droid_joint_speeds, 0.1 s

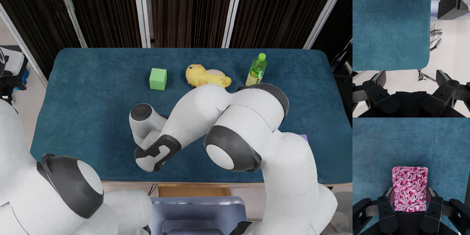R joints 45 28 8 -129 -9 156 102, 315 183 19, 0 0 -100, -100 -5 0, 53. L joints 11 -25 28 -127 11 104 78, 313 553 391, -1 -2 -100, -100 -3 1, 85. Camera -165 51 1151, 50 2 -87, 5 -100 0

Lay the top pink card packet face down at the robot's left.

[-0.03, -0.02, 0.02, 0.01, -0.01, -0.03, -0.07, 0.16, 0.00, 0.00, 0.00, 0.00, 0.00, 0.00, 0.00, 0.00]
